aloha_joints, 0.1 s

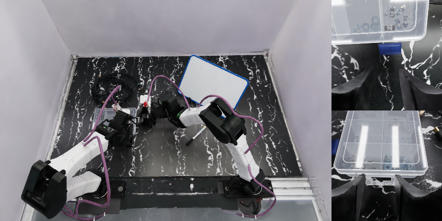R joints 45 129 72 37 -44 -13, 308 165 43, -2 97 -25, 100 2 -1, 42. L joints -28 64 33 -36 -13 -23, 198 222 42, 46 1 -89, -4 -100 -3, 38. Camera -182 29 957, 51 0 -86, 0 -100 -1
[-0.492, 1.114, 0.584, -0.626, -0.228, -0.399, 0.44, 0.788, 2.249, 1.252, 0.647, -0.767, -0.226, 0.47]

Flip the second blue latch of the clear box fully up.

[-0.613, 0.927, 0.393, -0.381, -0.421, -0.458, 0.43, 0.788, 2.249, 1.252, 0.647, -0.767, -0.226, 0.34]
